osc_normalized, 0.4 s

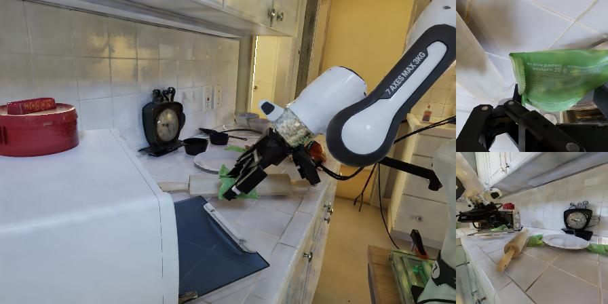R 508 74 78, 64 17 -75, -32 95 -6, 78. Camera 322 640 352, 30 -90 -30, -94 -33 6

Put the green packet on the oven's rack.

[0.021, 0.075, 0.038, 0.028, -0.040, -0.021, 0.12]
